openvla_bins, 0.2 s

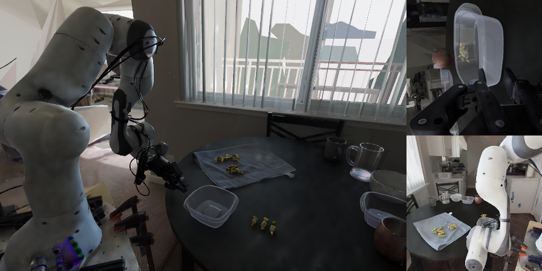R -74 200 843, 76 51 -40, -25 80 54, 30. Camera 570, 1 -92 -39

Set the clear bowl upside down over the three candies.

129 129 127 128 128 128 84
